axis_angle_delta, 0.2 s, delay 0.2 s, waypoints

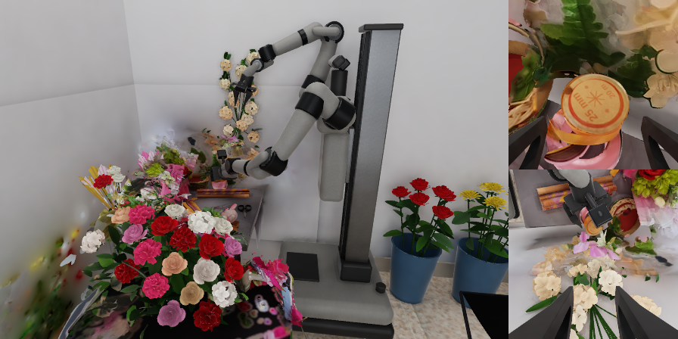R 394 -148 427, 29 0 -96, 96 0 29, 34. L 494 -165 76, 35 -79 -50, -91 -41 0, 77. Camera 131 1233 631, 13 -93 -34, -99 -14 0

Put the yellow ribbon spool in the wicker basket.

right position: 0.0 0.0 0.0; rotation: 0.11 -0.97 0.21 0.1; gripper: 3.5
left position: 0.4 -1.1 -0.3; rotation: 0.73 0.03 0.69 0.4; gripper: 7.8
